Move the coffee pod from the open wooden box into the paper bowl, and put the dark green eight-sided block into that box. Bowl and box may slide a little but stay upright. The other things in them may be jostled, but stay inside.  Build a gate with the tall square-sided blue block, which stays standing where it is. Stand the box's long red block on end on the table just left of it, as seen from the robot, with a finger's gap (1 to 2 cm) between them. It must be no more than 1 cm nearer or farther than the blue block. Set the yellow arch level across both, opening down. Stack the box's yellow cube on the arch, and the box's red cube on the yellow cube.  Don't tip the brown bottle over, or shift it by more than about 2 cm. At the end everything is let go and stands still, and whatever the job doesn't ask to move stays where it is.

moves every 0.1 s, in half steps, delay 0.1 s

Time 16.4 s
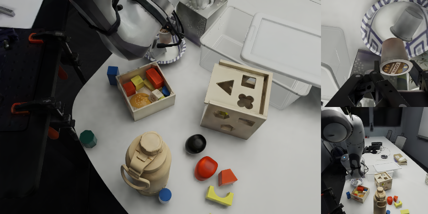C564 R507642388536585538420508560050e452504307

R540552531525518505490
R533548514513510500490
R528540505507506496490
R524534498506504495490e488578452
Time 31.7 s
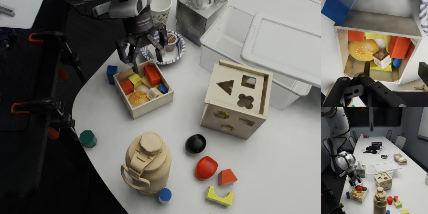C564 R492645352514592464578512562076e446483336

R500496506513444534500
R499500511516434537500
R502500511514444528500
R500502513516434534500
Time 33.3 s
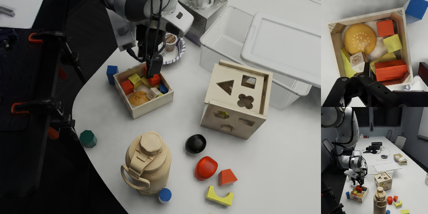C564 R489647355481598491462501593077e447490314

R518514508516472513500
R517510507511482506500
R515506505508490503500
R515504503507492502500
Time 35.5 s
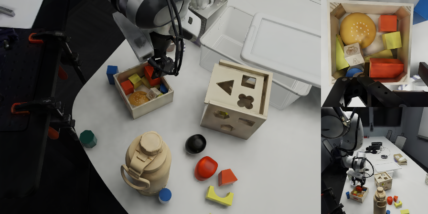C564 R490650356475597496453492588077e450495312

R506494500e501454599
R504490499e497452606
R499492498e492456604
R493494495e491464600
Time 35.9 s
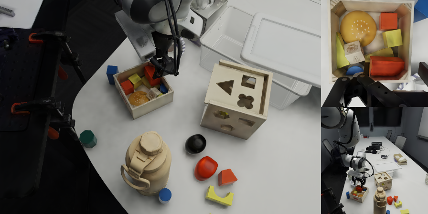C564 R492649356476597495452493587077e450490324

R492500494
R492504494
R493508495
R496512495
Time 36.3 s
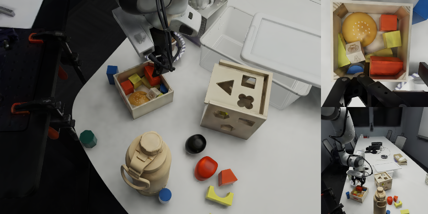C564 R491648356477597494451494587077e449486333

R500510500
R502508506
R502508509
R502508509
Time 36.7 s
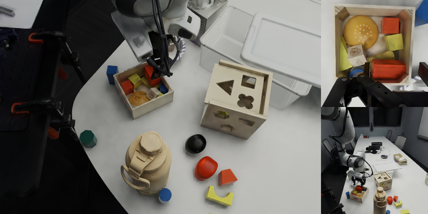C564 R490648355477597494452493587077e449486333

R504508507
R504506505
R505504503
R507502502
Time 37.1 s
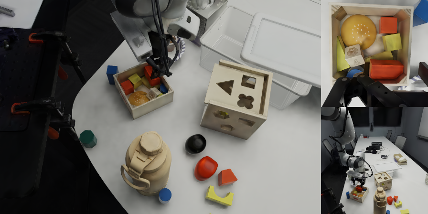C564 R490649356477597495451493587077e449487333

R506500500
hold
hold
hold
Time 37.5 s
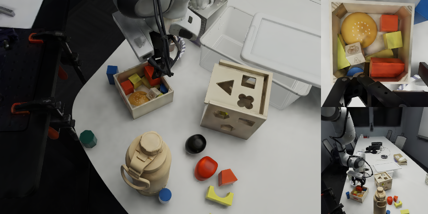C564 R491649356477597495451493587077e450487333

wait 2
R499510498
R500518497500498500500
R500530497
R505540496500496500500
R507544496
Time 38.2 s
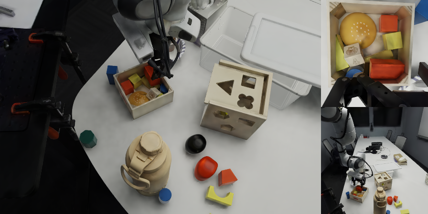C564 R490651356476597495452492587077e451489333

R510544496500494497500
R513536491499492496500
R517528483499490496500
R519518476499490496500
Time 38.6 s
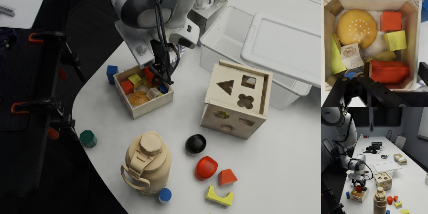C564 R491656356475597495451492587077e454493334

R522510470499492496500
R522506468499492496500
R521504466500492497500
R518504463499492498500
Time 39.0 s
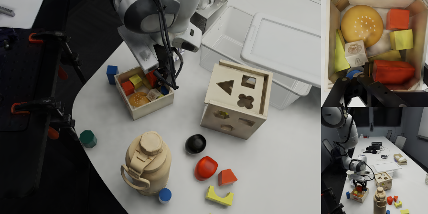C564 R493657353476597495448492585077e454494333

R517504462499492498500
R512504468499494498500
R507504475
R504502480
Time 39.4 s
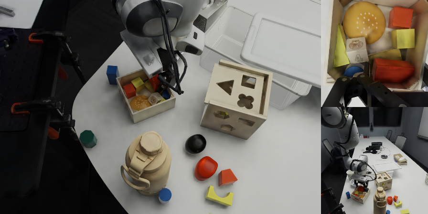C564 R495657351477597495447492585077e455494332

R503502482
R503502482
R503502485
R501502489
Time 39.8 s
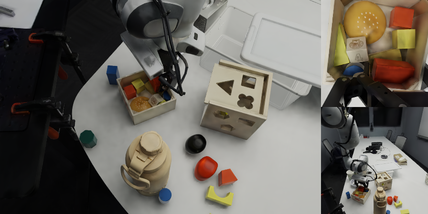C564 R495658349477597494446493584077e455495332

R500502494
hold
hold
R498498504
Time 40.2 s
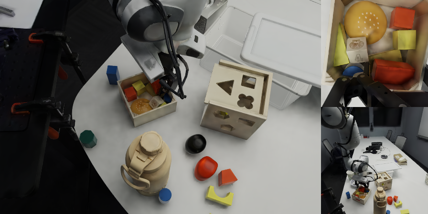C564 R495658348477597494446493584077e455495331

R498498504
R498498504
R498498504
R498498504
R498498504
R498498504
R495498504500508500500
R491500505500516500500
R487500509500520500500
R483500514500522500500
R478500517500524500500
R472500519500528500500
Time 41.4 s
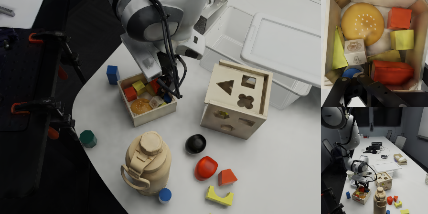C564 R494658349477597494451493587077e455495331

R469500519502532499500
R466498519502536499500
R470496518503534497500
R472494516503532497500
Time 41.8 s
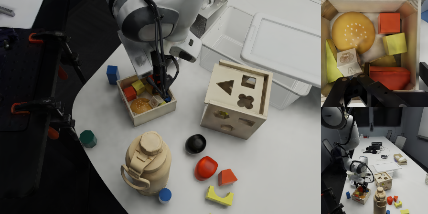C564 R491659350475597497463493593077e455495331

R478492511502524496500
R484490509502518496500
R487490506502512496500
R490488506502510496500
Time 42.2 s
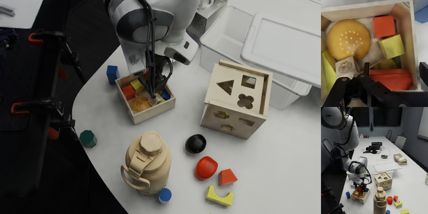C564 R489659351475597498469493595077e455495331

R491488505502510496500
R491488505502510496500
R491490502502508496500
R494490500
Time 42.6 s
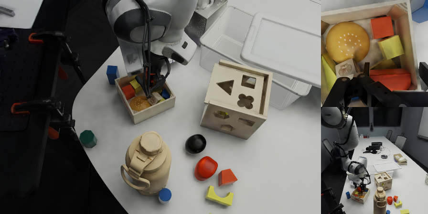C564 R488659352476597500472493596077e454494331

R497494497
R500496497
hold
R503502497
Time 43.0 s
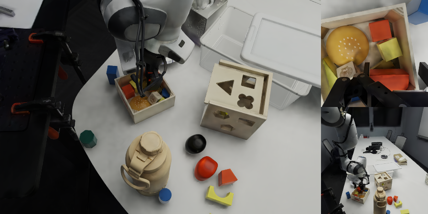C564 R488658352477597501473493596077e453493331

R503504497
R502504499
R503504500
R503504500
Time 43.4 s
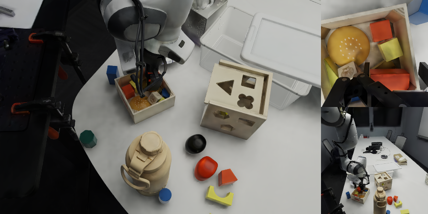C564 R488657352477597501473493596077e453492331

R503504500
R503504500
R503504500
R503500497
R502494496
R503472495
R502450493
R503436492496504501500
R498426491492510499500
R495434485476532494500
R494446484461552489500
